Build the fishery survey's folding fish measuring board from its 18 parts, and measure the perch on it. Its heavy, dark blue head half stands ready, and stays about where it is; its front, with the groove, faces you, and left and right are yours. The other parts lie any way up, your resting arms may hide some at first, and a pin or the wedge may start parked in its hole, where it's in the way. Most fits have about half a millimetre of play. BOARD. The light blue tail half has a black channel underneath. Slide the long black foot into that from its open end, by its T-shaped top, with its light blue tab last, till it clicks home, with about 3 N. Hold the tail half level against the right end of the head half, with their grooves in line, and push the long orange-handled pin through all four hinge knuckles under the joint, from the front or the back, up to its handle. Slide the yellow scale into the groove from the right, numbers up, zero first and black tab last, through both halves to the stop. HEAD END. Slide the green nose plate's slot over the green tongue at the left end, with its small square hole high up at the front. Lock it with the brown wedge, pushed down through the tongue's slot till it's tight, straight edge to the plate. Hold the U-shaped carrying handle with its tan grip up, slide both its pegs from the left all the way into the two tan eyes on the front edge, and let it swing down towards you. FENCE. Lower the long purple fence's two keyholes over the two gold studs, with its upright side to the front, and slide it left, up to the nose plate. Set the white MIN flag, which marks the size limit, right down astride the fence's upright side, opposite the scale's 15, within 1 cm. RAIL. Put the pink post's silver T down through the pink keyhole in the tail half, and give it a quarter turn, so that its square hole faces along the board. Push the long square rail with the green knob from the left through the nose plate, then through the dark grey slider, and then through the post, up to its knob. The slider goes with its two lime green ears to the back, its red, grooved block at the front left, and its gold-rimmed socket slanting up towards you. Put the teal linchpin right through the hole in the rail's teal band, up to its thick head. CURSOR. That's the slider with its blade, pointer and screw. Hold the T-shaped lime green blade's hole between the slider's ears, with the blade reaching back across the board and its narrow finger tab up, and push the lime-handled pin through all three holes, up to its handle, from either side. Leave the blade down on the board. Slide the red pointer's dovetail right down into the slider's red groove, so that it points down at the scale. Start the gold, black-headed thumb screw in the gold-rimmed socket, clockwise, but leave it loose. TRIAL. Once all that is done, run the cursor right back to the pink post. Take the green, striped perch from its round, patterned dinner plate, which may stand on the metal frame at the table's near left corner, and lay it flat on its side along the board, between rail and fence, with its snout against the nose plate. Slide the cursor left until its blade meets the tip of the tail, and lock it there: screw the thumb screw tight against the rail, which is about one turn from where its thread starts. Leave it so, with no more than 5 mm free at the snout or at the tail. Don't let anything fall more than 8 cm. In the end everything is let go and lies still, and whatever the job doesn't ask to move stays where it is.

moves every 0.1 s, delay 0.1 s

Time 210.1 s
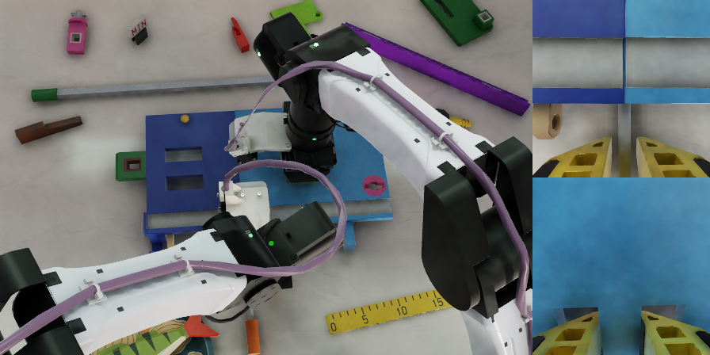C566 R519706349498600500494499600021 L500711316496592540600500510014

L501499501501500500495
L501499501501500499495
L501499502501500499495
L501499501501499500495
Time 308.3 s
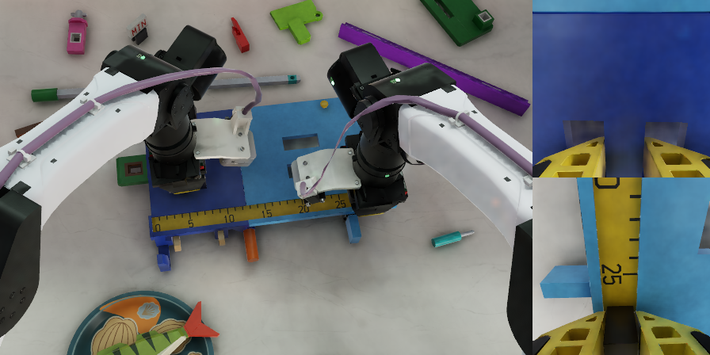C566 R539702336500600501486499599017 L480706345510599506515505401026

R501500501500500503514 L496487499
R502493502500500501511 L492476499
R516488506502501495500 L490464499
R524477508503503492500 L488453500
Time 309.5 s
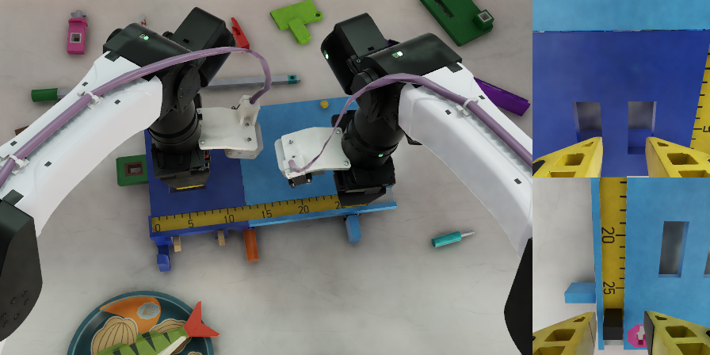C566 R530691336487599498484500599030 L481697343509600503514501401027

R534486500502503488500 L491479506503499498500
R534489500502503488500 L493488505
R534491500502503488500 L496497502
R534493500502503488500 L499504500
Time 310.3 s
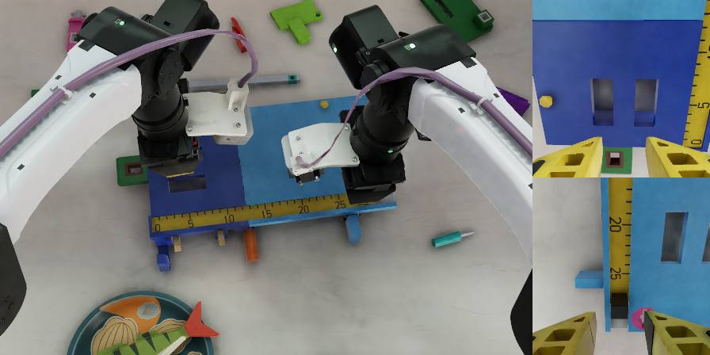C566 R533686335489599498484500599030 L479690344511599506515504401027

R517505502501501491500 L501504500
R511505502501501493500 L501504500
R507505502501500495500 L501504500
R504505501 L501504500
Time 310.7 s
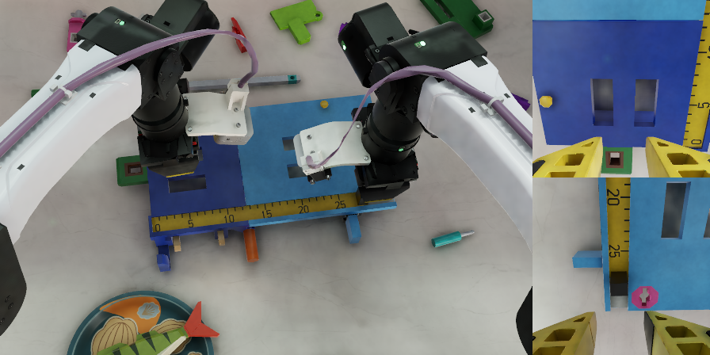C566 R537685335496600500485499599030 L479690344511599506515504401027

R502504500 L501504500
R500503501 L500504500
R499503501 L500504500
R498502501 L500504500
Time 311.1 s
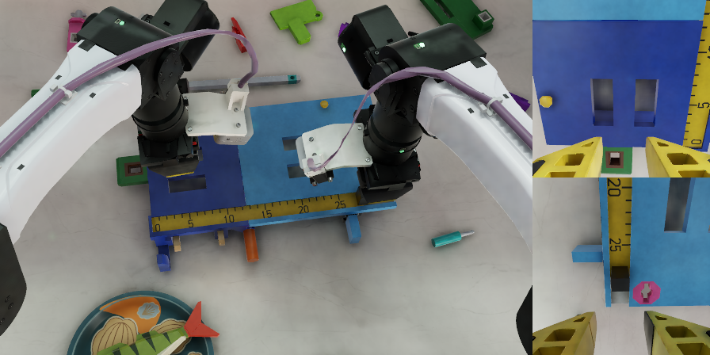C566 R538686335498600500485500599030 L479690344511599506515504401027

R498502501 L500504500
R498502501 L500504500
R498502501 L500503500
R499502501 L500503500
R499502501 L500503500
R499502501 L500503500
R499501502 L500503500
R499501502 L500503500
R499501502 L500502500
R499501502
R499501502
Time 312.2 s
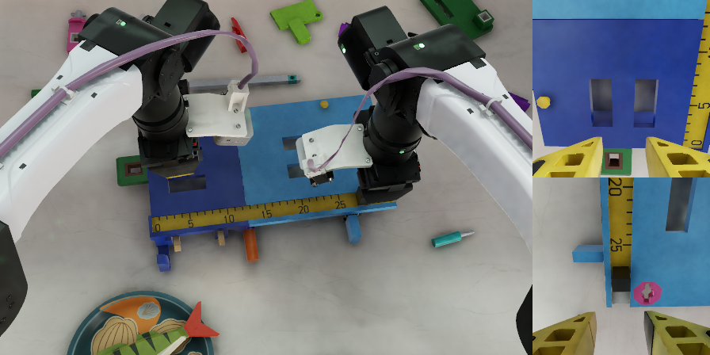C566 R538686335498600500485499599030 L479691344511599505515504401027

hold
hold
hold
R501498502501507504520
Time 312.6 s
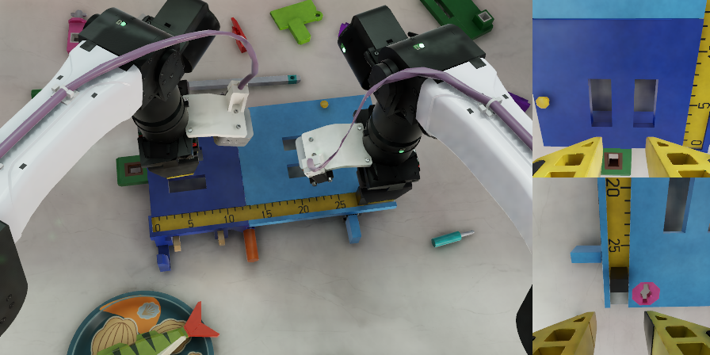C566 R538686335498600501485499599030 L479691344511599505515503401027

R503495504503513508520
R508493509505518512511
R510488514507521515500
R511482522510522518500
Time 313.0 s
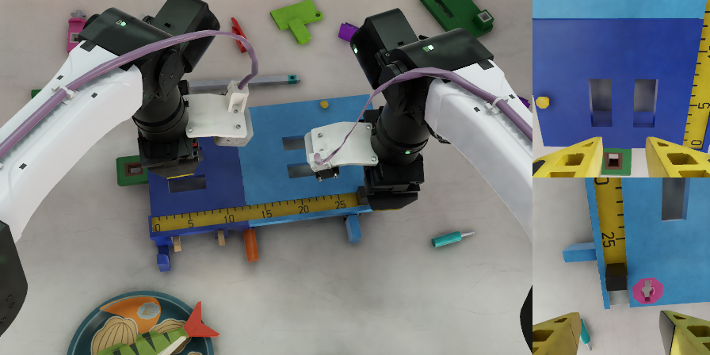C566 R542689337495600501495499600050 L479691344511599505515503401027

R512480528512522519500
R514483533512521520500
R516486536512520519500
R509486529510515516500
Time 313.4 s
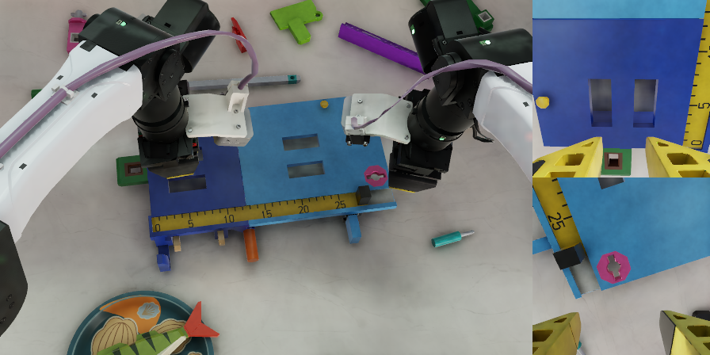C566 R550688345484598510518493598050 L479691344511599505515503401027

R509487530510513516500
R511490532509512516500
R513493533508512516500
R518497537508513515500
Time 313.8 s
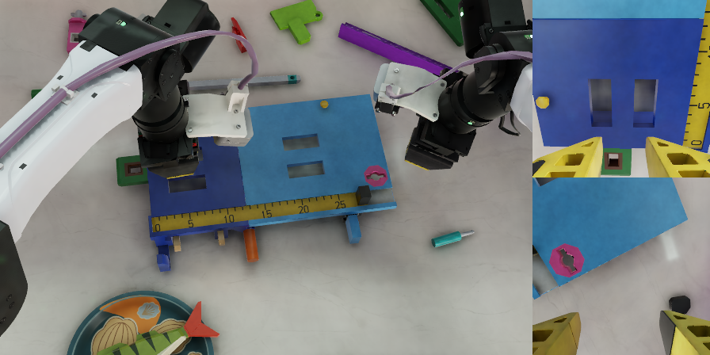C566 R557687353475595520533489594050 L479691344511599505515503401027

R516498540508512515500
R516495544510512515500
R518492547511512515500
R519490548512512515500
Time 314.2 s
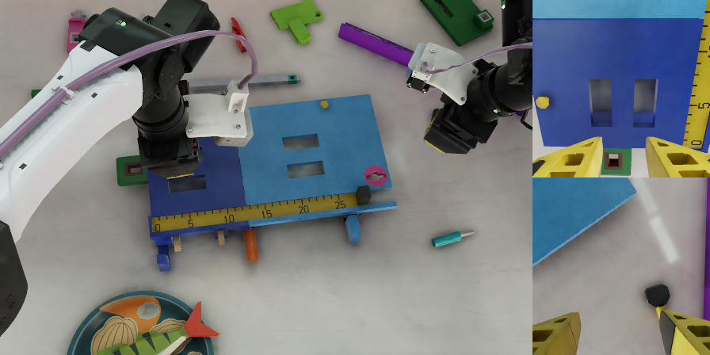C566 R565692362470592526546490588050 L479691344511599505515503401027

R519490548512511515500
R520491547512511515500
R520492547512510515500
R521492547512510515500
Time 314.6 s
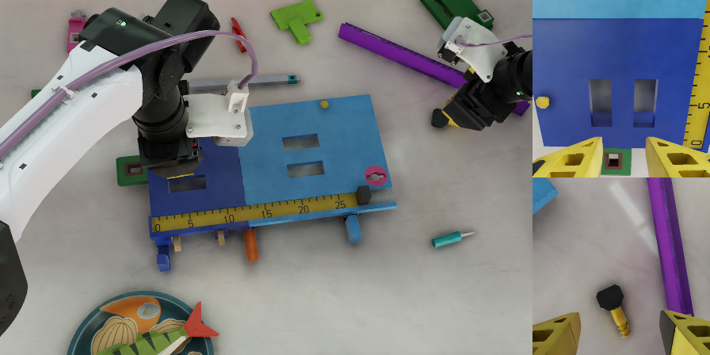C566 R574694373465587536558490581050 L479691344511599505515503401027

R521492548512510515500
R521492548513510515500
R521492547513510515500
R521493546513510515500
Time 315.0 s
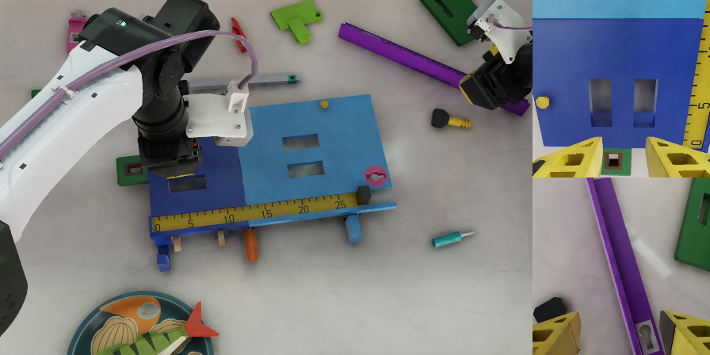C566 R583698385461580545568492573050 L479691344511599505515503401027

R522493547514510515500
R521492545514509515500
R513488535512506512500
R510486531513506512500
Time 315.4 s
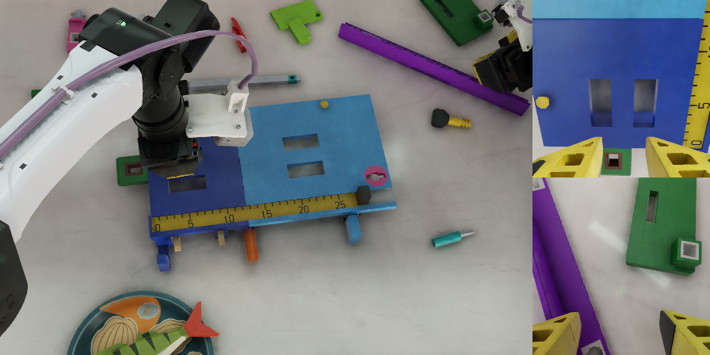C566 R591702395459573555577495564050 L479691344511599505515503401027

R508485529513505511500
R509486529513505511500
R509490526511505511500
R509489524511504510500
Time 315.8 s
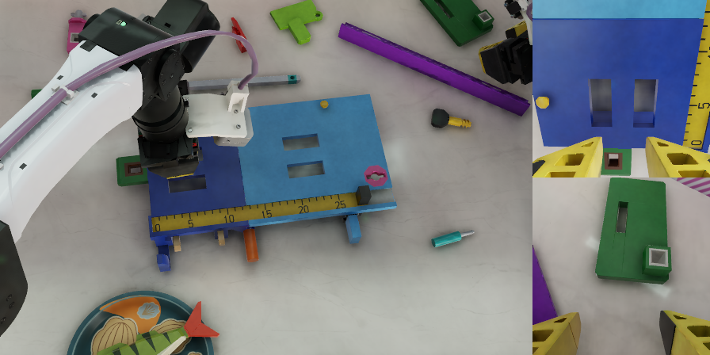C566 R595704400458567561581497558050 L479691344511599505515503401027

R506486522512503509500
R504484521513503508500
R503485519513503509500
R503490515511504509500
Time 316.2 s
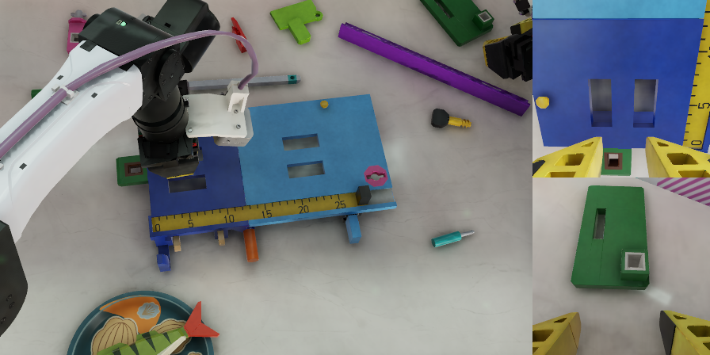C566 R597704404458561567584499554050 L479691344511599505515503401027

R503497512510504510500
R502497510508502508500
R500495508507501506500
R499491507506499505500
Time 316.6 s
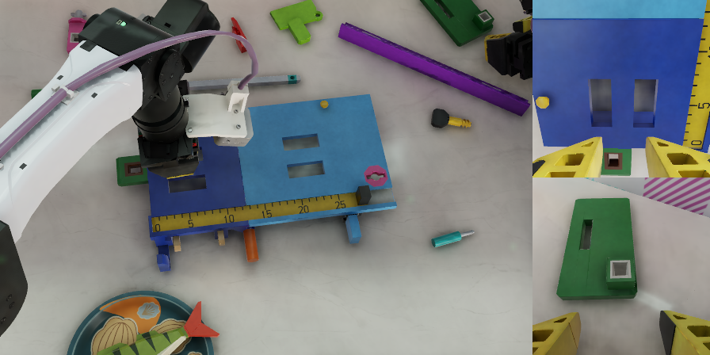C566 R599706406459556572587501549050 L479691344511599505515503401027

R498490506506499504500
R498490505505498504500
R498491505505498503500
R498493503504498503500
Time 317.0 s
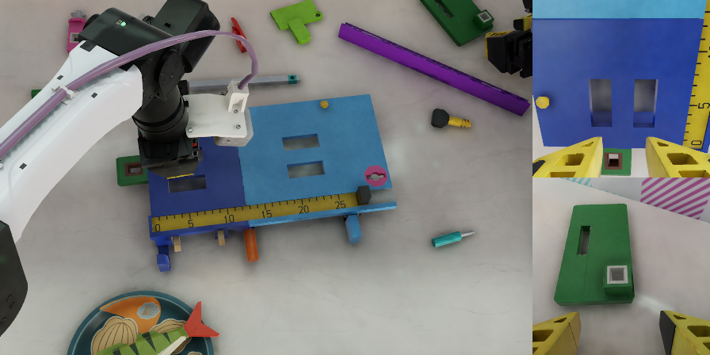C566 R598705407458553573587501549050 L479691344511599505515503401027

R499495503503499502500
R500498501
hold
hold
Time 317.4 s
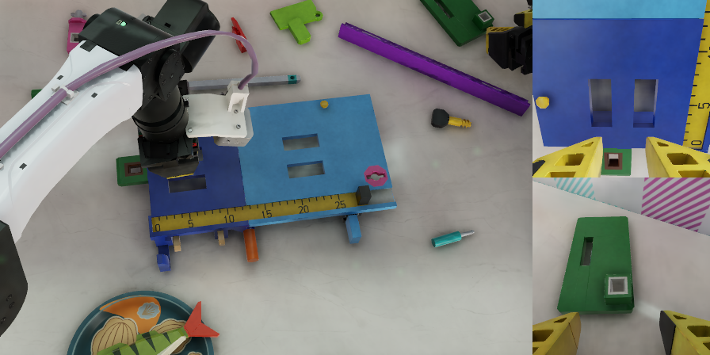C566 R598703408456549575586502550050 L479691344511599505515503401027

R500502499
R500502499
R500502499
R500502499
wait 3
R495503504
R489506509
R486509513
R488507517
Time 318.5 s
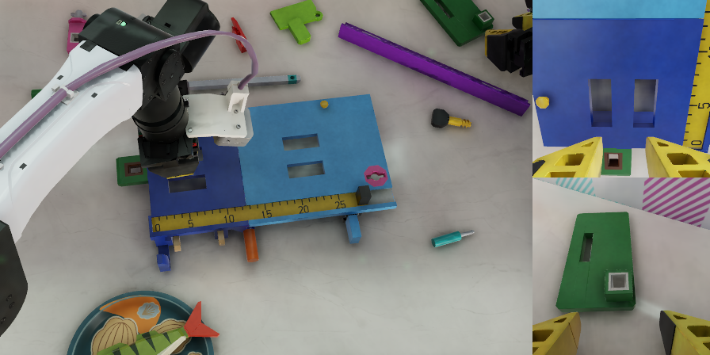C566 R598706408455550574587504550050 L479691344511599505515503401027

R489498518503500498500
R490491520504500497500
R492488520505501496500
R493489520505501496500
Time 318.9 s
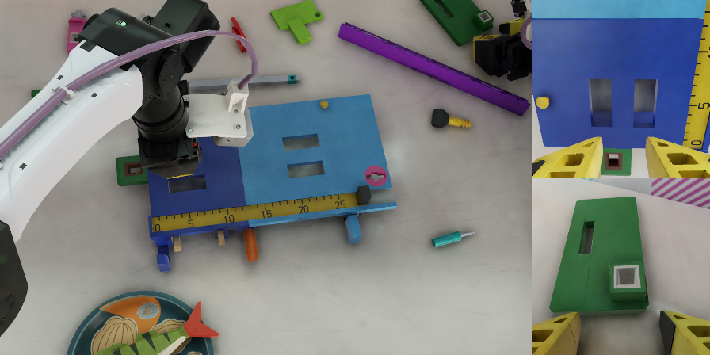C566 R595710410454551573586506550050 L479691344511599505515503401027

R492492517503501497500
R492494516503501497500
R492494517503501497500
R492495517502501497500
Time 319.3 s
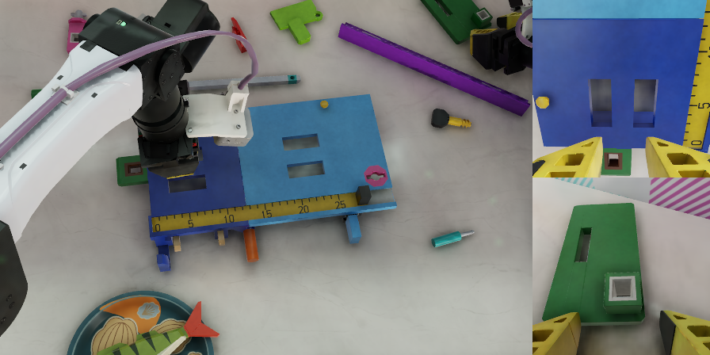C566 R595710412454550573586505550050 L479691344511599505515503401027

R492495516503501497500
R492494513502501497500
R493494510502501498500
R494492510502501497500
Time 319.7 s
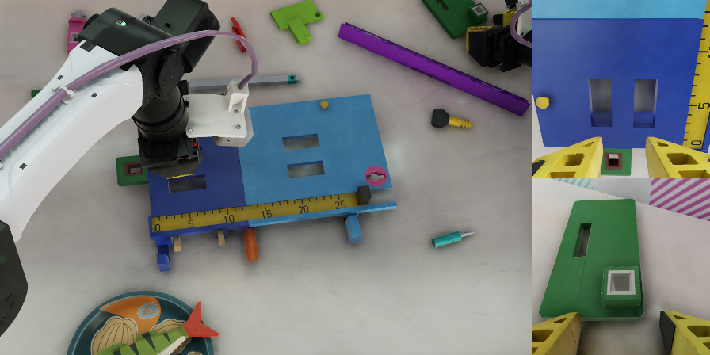C566 R594711414454550574586504550050 L479691344511599505515503401027

R495492510502501497500
R495491510502501497500
R495492510502501497500
R495493507
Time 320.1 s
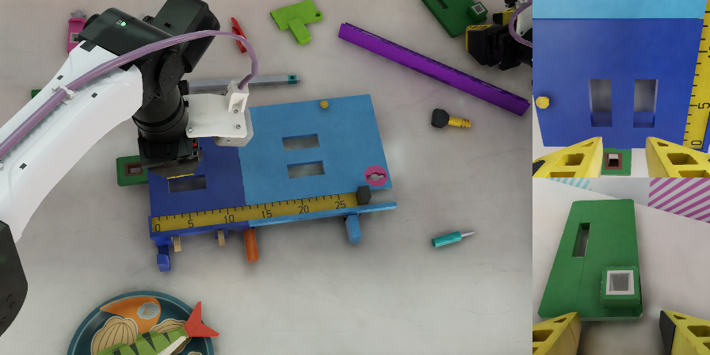C566 R594711415455550574587503550050 L479691344511599505515503401027

R496496504
hold
hold
hold
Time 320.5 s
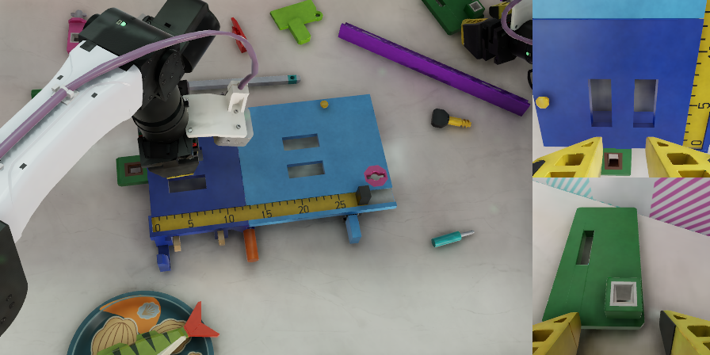C566 R592709417456550575587501550050 L479691344511599505515503401027

hold
R501499499500500500460
R501499499500500500460
R501499499500500500470
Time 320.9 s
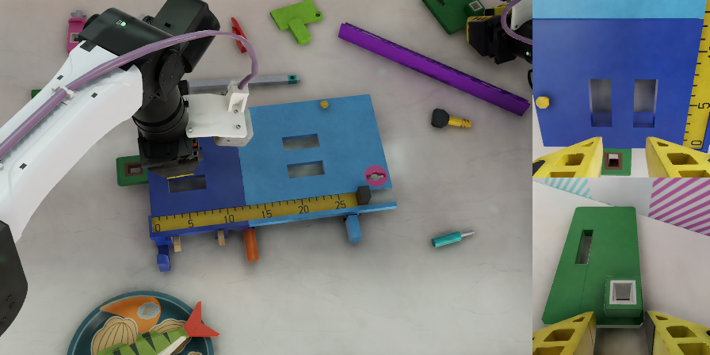C566 R592709417457550575587501550021 L479691344511599505515503401027

R500499499500499500489
hold
hold
hold
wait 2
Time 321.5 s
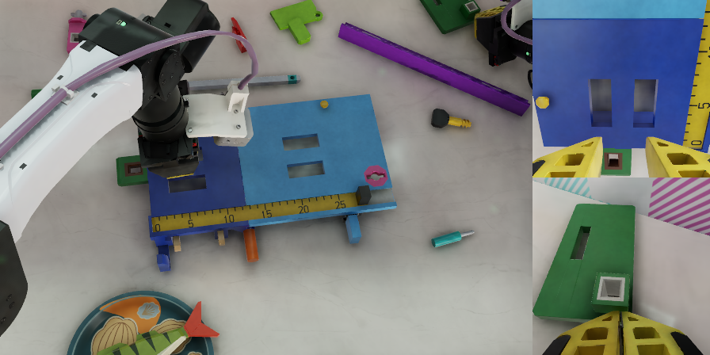C566 R592710417457550575587501550000 L479691344511599505515503401027

hold
hold
hold
R500499500501500500520
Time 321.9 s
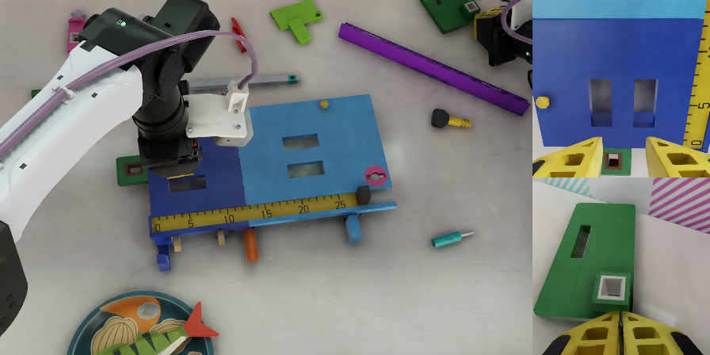C566 R592710416457550575587502550000 L479691344511599505515503401027

R500499500501500500520
R500499500501500500514
hold
hold
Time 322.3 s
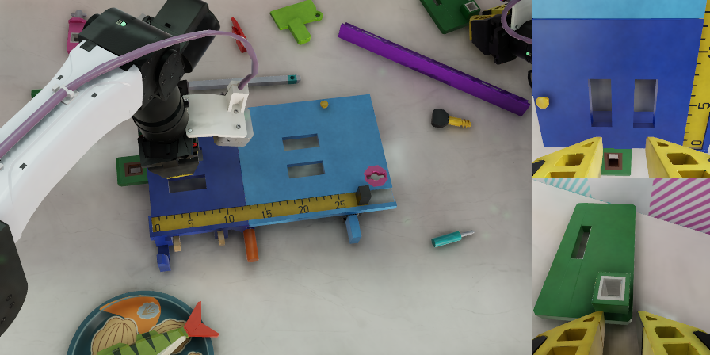C566 R592710416457550575587502550019 L479691344511599505515503401027

hold
R504494496
R509488493
R509482489
R510473488
R511465488
R510462490
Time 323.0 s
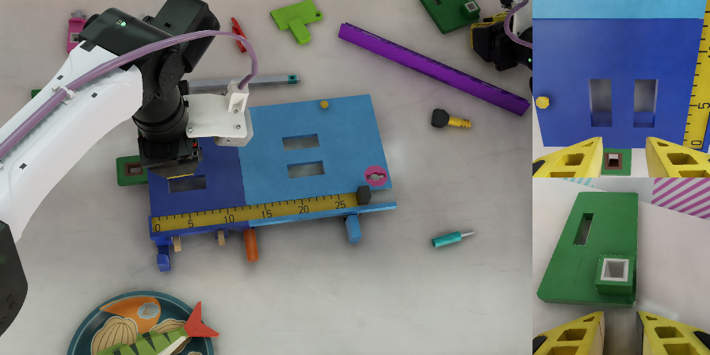C566 R593711414456551574587503550019 L479691344511599505515503401027

R506467492
R503475494
R501483494
R501486494
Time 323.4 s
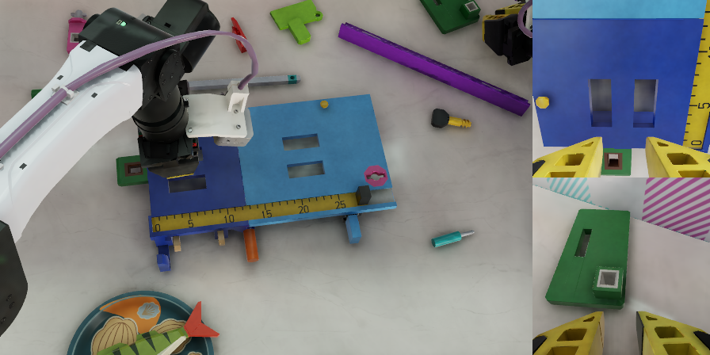C566 R595705413457550575587501550019 L479691344511599505515503401027

R501486494
R501486494
R501485496
R502487498
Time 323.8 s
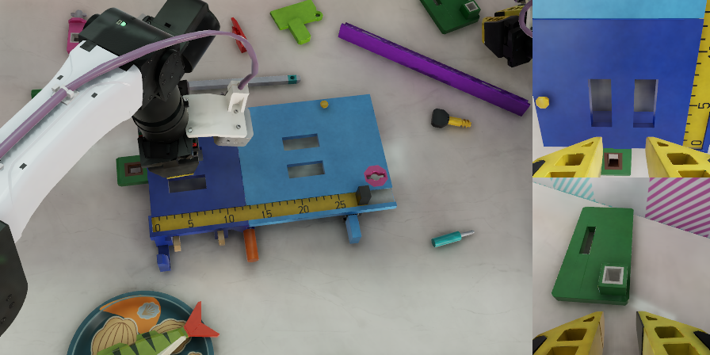C566 R595704412456550574587502550019 L479691344511599505515503401027

R502492499
R500499499
R500504499
R499504500
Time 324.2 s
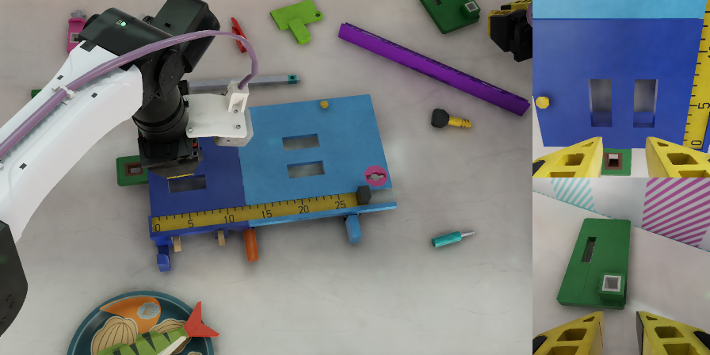C566 R595700412456549575587501550019 L479691344511599505515503401027

R500503500
R499503501
R499503501
R500503501
R500503501
R500503501
R500503501
R492502506497502499522
R485502511494504497522
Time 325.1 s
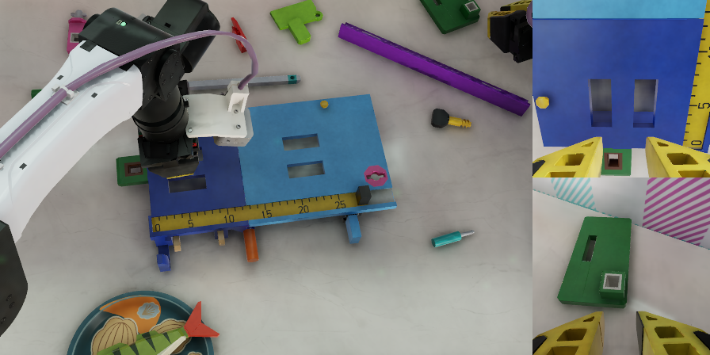C566 R595701412456550575587501550025 L479691344511599505515503401027

R483502516492508495512
R481503520491509493500
R484510515490509495500
R491521511490508497500
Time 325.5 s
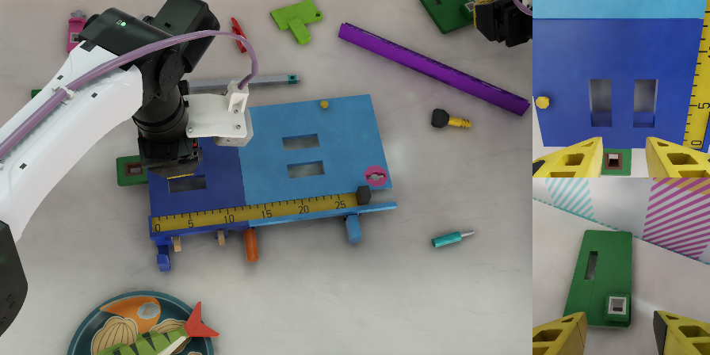C566 R591696416461553575588498548042 L479691344511599505515503401027

R499532508490508498500
R501537507490507499500
R499534507491506499500
R496528508494505499500
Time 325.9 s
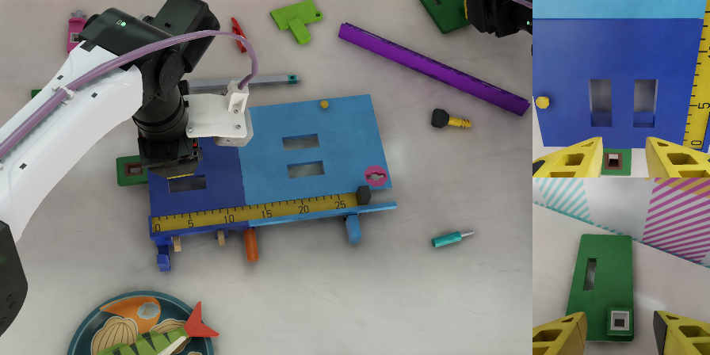C566 R590698418465558574590498544042 L479691344511599505515503401027

R494523509496504499500
R494523510496504500500
R495522509497503500500
R496522506496503500500
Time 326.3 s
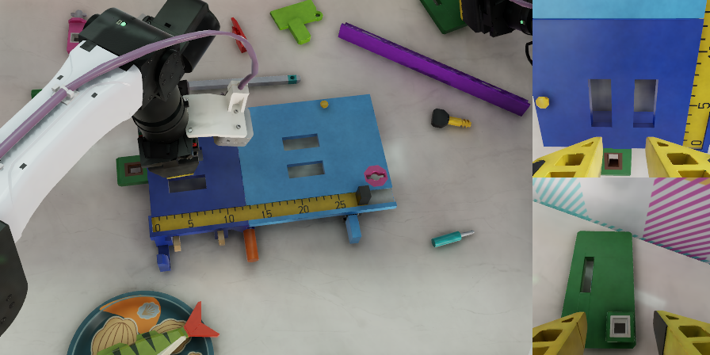C566 R589700420466559573590498543042 L479691344511599505515503401027

R497521504496503500500
R497519504496503500500
R497518504497503499500
R497518504497503499500
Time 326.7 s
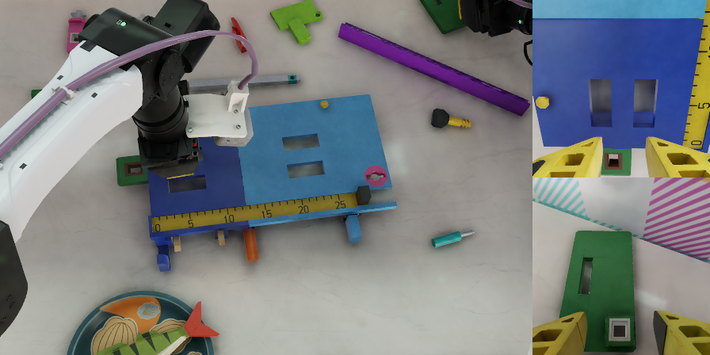C566 R589700420466559573590499543042 L479691344511599505515503401027

R497517502497503500500
R498511502
R500503502
R502497502
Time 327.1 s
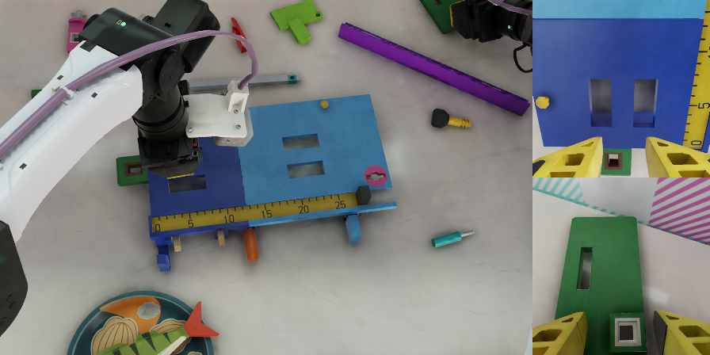C566 R587706420467562572591500541042 L479691344511599505515503401027

R502495502
R501495502
R501495502
R501496502
R501496502
R501496501
R501497501
R501497501
R501497501
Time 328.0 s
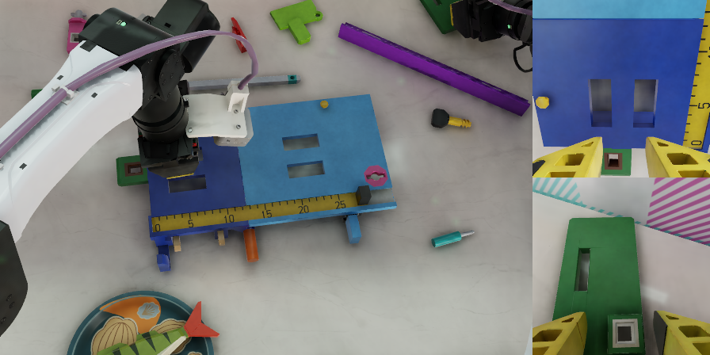C566 R588706421468562572591500540042 L479691344511599505515503401027

R502501500
R503503500
R504505500
R504508499
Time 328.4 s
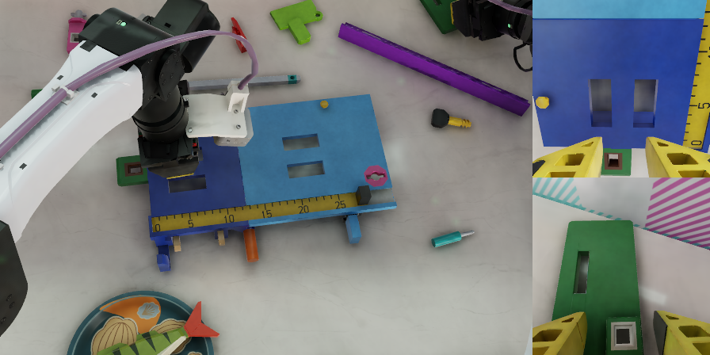C566 R588705421468561573591499540042 L479691344511599505515503401027

R504512499
R502513499
R501513498
R501513498
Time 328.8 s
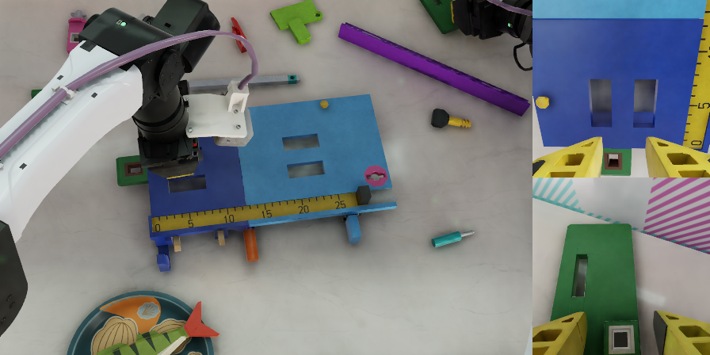C566 R588705422468560573591499540042 L479691344511599505515503401027

R501512497
R501511497
R501511497
R501511497
R501509497
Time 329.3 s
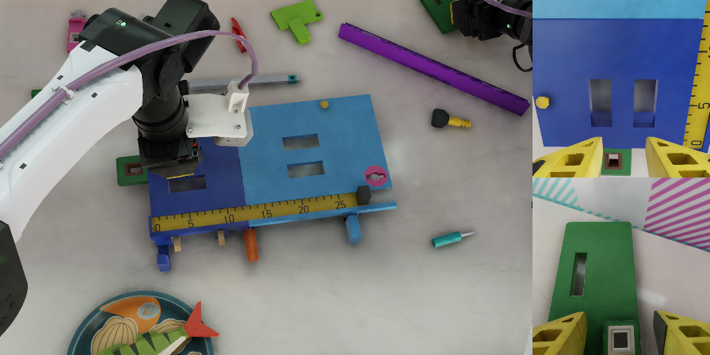C566 R588706422468560573591499540042 L479691344511599505515503401027

R501506498
R501502498
hold
hold
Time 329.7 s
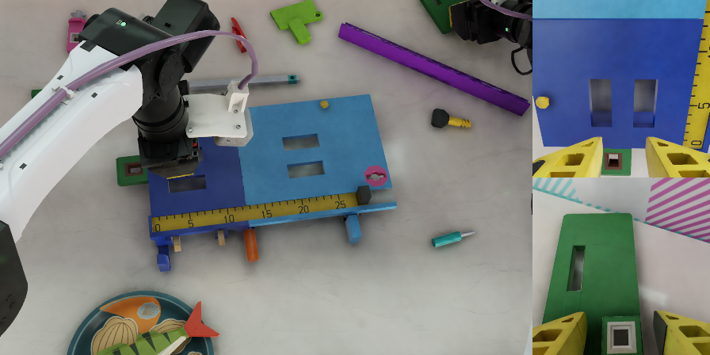C566 R588708422468561573591500540042 L479691344511599505515503401027

hold
R499501499
R499501499
hold
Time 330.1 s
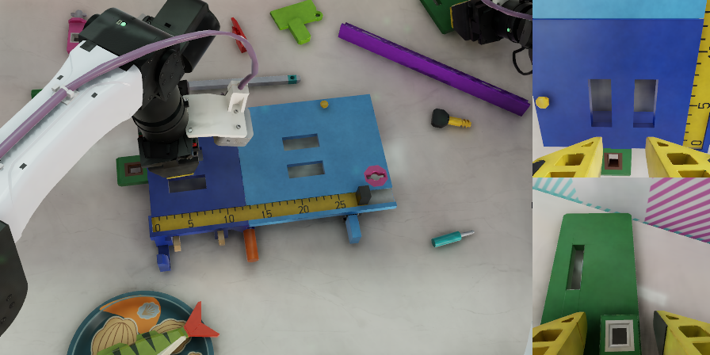C566 R588708421468561573591500541042 L479691344511599505515503401027

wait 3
R499501499499501500460
R499501499499501500460
R499501499499501500479
R499501499499501500479
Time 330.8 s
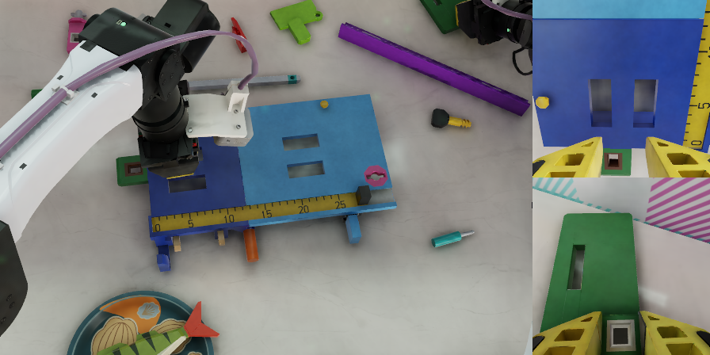C566 R588708421468561573591500541022 L479691344511599505515503401027

R499501499499501500479
hold
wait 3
R501501499
R502501499
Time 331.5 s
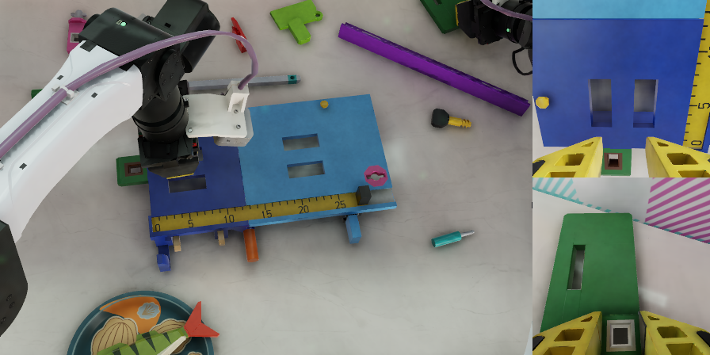C566 R588708422468560573591500541022 L479691344511599505515503401027

R502501499
R501501498
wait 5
R502494495
R503487493
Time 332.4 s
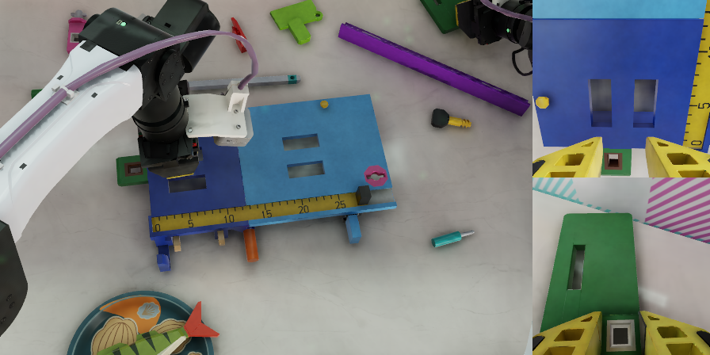C566 R588708421468560573591500541022 L479691344511599505515503401027

R502477489
R501467487
R502459484
R503452483
